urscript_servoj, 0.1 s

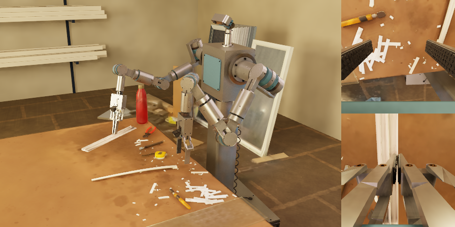R joints 159 -99 -88 -44 5 99 -32, 628 -132 91, 21 20 -96, 65 -76 -2, 2. L joints -123 -79 109 -117 -33 140 -37, 421 393 134, 4 -3 -100, -1 -100 3, 92. Camera 947 1676 859, -32 -88 -34, -94 34 0
servoj([2.7705, -1.7298, -1.5371, -0.7731, 0.0920, 1.7359, -0.5507]) # right
rq_move(249) # right
servoj([-2.1540, -1.3863, 1.9056, -2.0476, -0.5712, 2.4431, -0.6486]) # left
rq_move(3) # left

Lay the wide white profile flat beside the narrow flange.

servoj([2.7842, -1.7700, -1.6442, -0.7622, 0.1644, 1.6995, -0.3377]) # right
rq_move(255) # right
